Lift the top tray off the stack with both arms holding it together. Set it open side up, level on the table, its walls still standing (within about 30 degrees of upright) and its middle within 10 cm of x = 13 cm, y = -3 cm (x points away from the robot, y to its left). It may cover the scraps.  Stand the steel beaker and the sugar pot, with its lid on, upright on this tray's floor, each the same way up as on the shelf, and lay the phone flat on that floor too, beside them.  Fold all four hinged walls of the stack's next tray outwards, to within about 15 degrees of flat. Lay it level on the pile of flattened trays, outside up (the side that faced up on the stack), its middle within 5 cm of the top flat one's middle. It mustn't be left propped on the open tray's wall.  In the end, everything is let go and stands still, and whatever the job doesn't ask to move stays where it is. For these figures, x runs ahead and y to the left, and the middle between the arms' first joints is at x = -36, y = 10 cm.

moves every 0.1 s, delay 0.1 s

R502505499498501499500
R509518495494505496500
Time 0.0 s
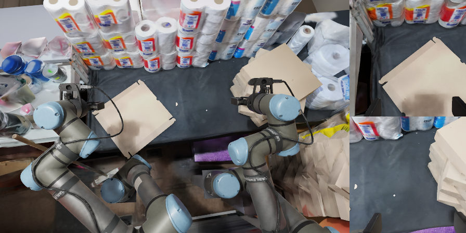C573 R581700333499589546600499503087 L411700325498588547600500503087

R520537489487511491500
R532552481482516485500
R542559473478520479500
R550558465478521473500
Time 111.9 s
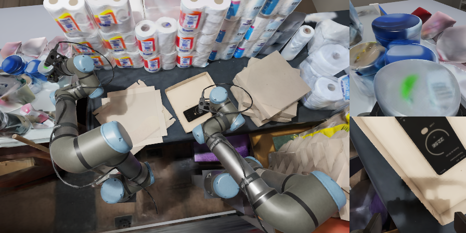C573 R567763331513599503521494598087 L340725380417551520524500597078

R544451453510525523500
R534457455511522520500
R525465460510518516500
R517474468508513512500
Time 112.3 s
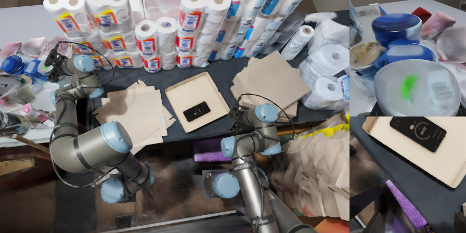C573 R583745315486598517552492585087 L340725380417551520524500597078

R510484480505508507500
R504494491502504503500
R501500497
R500502499
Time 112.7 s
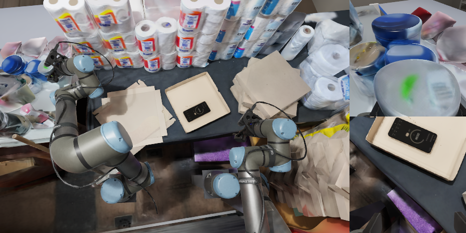C573 R586739308480595525561492579087 L340725380417551520524500597078

hold
R500502499
hold
hold
hold
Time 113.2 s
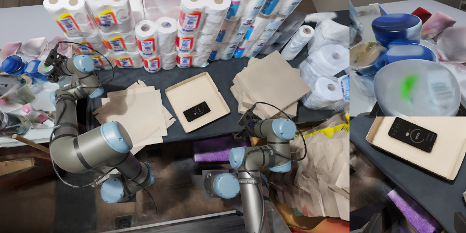C573 R586740308480595525561492579087 L340725380417551520524500597078

hold
L511499506500502500490
L542496522501508500490
L584492540501516500490
L623489550502523500490
L648487548501526501490
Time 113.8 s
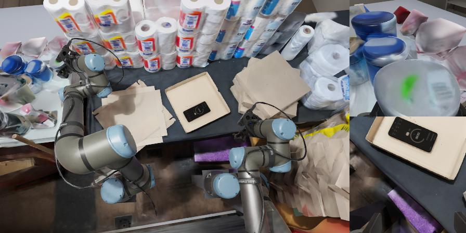C573 R586740308480595525561492579087 L360724389420551531536500593078

L600492528501517501490
L600491519501517501490
L604490512502518500490
L626489511501522500490
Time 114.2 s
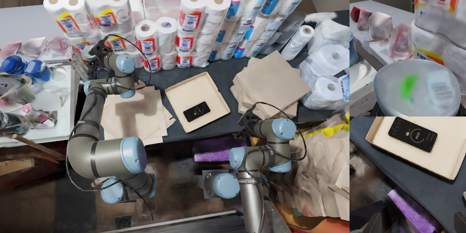C573 R586740308480595525561492579087 L401720401430550551558499581078

L580493503501514500490
L535497500500506500490
L508499500
hold
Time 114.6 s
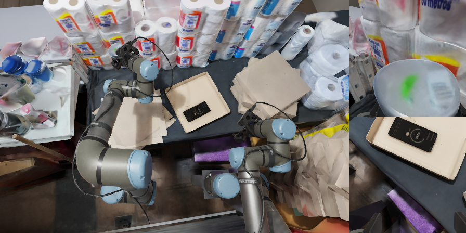C573 R586740308480595525561492579087 L429718402440549563571498570078

hold
hold
L512505504500502500490
L547521513500508500490
L596544522499516500490
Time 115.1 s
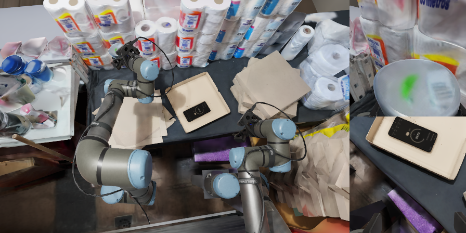C573 R586740308480595525561492579087 L432719403441549564572498569078

L642567521498522500490
L602549512499516500490
L618558499499518500490
L639570484499521501490
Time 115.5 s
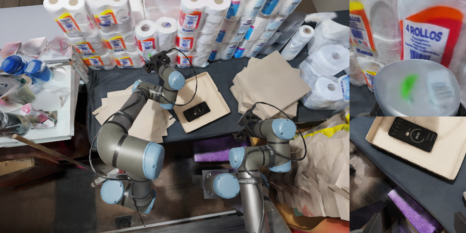C573 R586740308480595525561492579087 L472737409456550575586498552078

L624563483498519501490
L613561470499517501490
L612562459499518500490
L599556462499516500490
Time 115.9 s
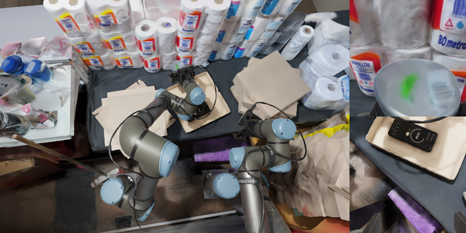C573 R586740308480595525561492579087 L517760401474551582595500530078

L568542467499511500490
L544528476499507501490
L537524479499506501490
L508506495
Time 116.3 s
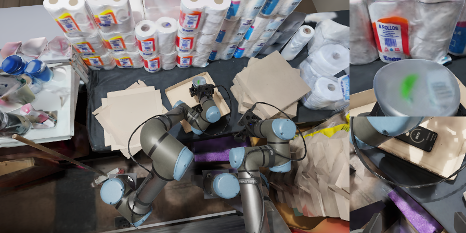C573 R586740308480595525561492579087 L544775389487552585599500515078

hold
L499502500
L499502500
L499502500
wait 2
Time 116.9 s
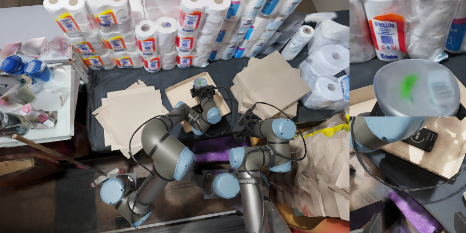C573 R586740308480595525561492579087 L545776388487552585599500515078

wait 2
L500506500
L500512500
L500517500
L500516500
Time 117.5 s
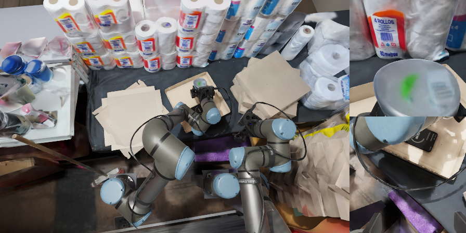C573 R586740308480595525561492579087 L545779388487552585599500515078

L500516500
L500516500
L500514500
L501512500
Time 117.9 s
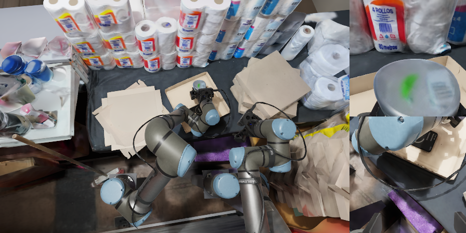C573 R586740308480595525561492579087 L544785388487552585599501515078

L501510500
L501506500
hold
L501499501500500499514
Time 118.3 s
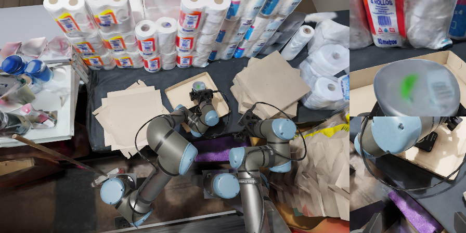C573 R586740308480595525561492579087 L544789388487552585599501515078

L501499501500500499509
L501499500500500500509
L500498500501500500508
hold
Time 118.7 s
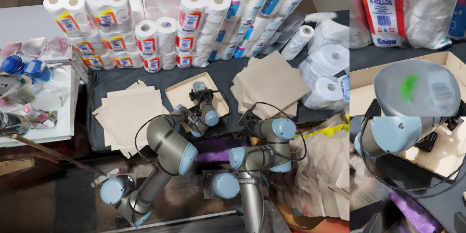C573 R586740308480595525561492579087 L545788388487552585599500515087

hold
L500496497
L500491494
L501488493
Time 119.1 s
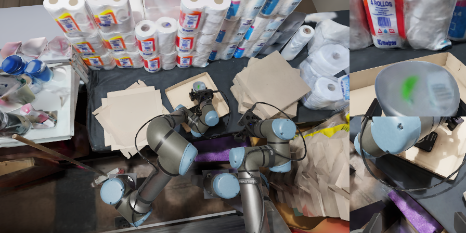C573 R586740308480595525561492579087 L545788388488552585599500514087

L501486493
L501485493
L501483493
L501484493
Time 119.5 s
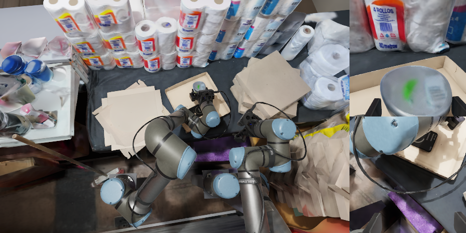C573 R586740308480595525561492579087 L545783385488552585599500514087

L501484492
L501484492
L501483492
L501484493
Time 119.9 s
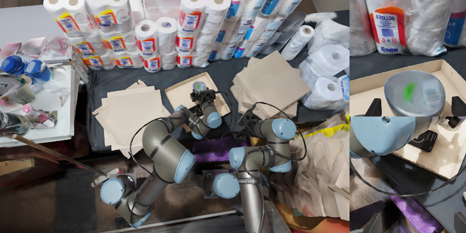C573 R586740308480595525561492579087 L545778382488552585599500514087

L501490495
L500496498
hold
hold
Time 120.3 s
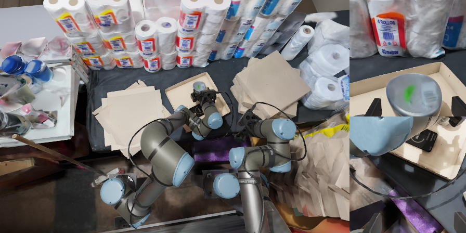C573 R586740308480595525561492579087 L546775381488551585599500514087

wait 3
L496496505499500501500
L482487518497499502500
L462475536495498504500
L438461552493497506500
L415450561491497507500
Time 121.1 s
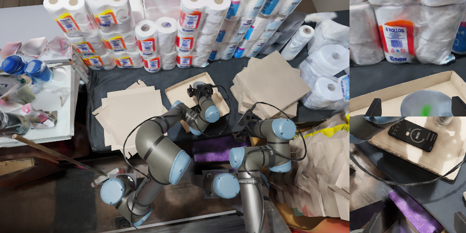C573 R586740308480595525561492579087 L537769389484555582599504516087

L393440562489496507500
L373431556487496506500
L415453533492497504500
L406450523491498503500
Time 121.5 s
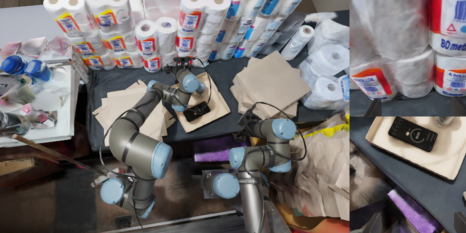C573 R586740308480595525561492579087 L498748410475564573597515519087

L387443514489498503500
L399448512491498503500
L402448498492498502500
L391444484491498501500
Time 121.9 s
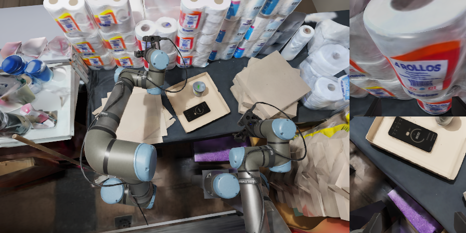C573 R586740308480595525561492579087 L463730415471571564596521520087

L403448485492498500500
L415451474493499499500
L414450462493498499500
L391435444492497498500
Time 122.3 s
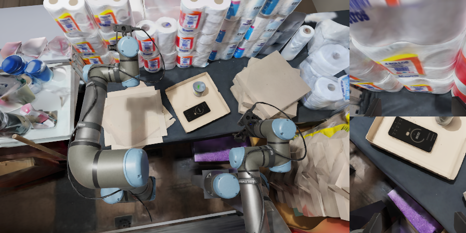C573 R586740308480595525561492579087 L428712408470577556595523519087

L415445443494498498500
L435455447495499498500
L456467458497500499500
L475479473
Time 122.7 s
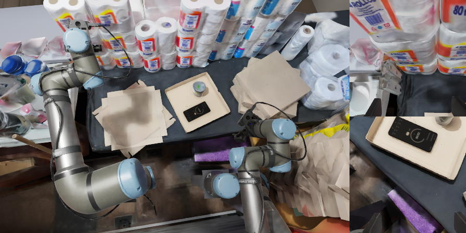C573 R586740308480595525561492579087 L397693388470582549595523520087

L490491489
L498497498
hold
hold
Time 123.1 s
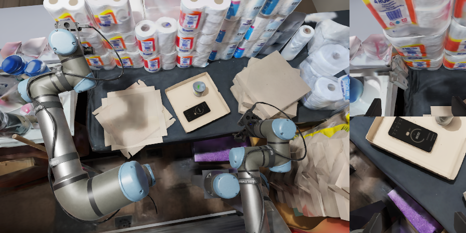C573 R586740308480595525561492579087 L393689383471583548595523519087

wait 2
L496501501498499499500
L484503504496498498500
L466506507492497497500
L447511508488496496500
L433515507484494494500
